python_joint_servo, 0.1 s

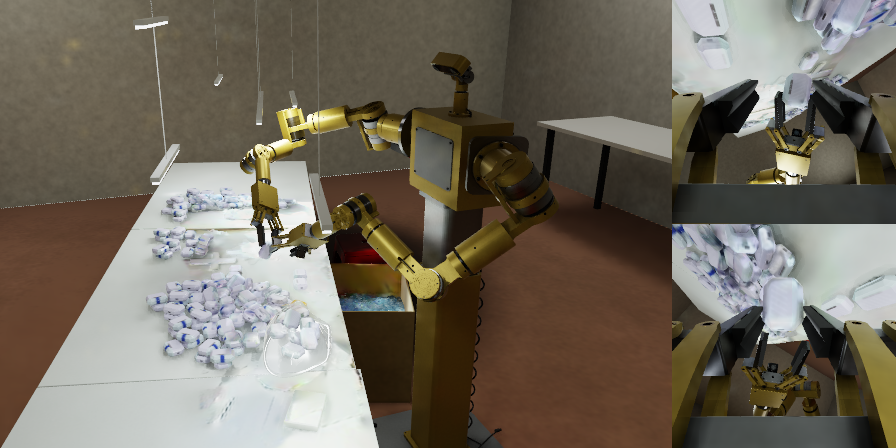R joints -24 38 20 -78 116 52 86, 523 -145 126, 15 78 -61, -85 -22 -49, 42. L joints 38 91 -51 -81 -46 65 -144, 499 -70 130, 23 -81 -54, 94 4 34, 56. Camera 939 1613 851, -32 -88 -34, -94 34 0
right.servo_j([-0.426, 0.665, 0.357, -1.354, 2.022, 0.899, 1.498])
right.gripper.move(0.042)
left.servo_j([0.663, 1.584, -0.891, -1.408, -0.801, 1.141, -2.513])
left.gripper.move(0.056)

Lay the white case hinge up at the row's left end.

right.servo_j([-0.439, 0.652, 0.355, -1.379, 2.037, 0.869, 1.543])
right.gripper.move(0.000)
left.servo_j([0.660, 1.592, -0.888, -1.394, -0.799, 1.134, -2.511])
left.gripper.move(0.057)
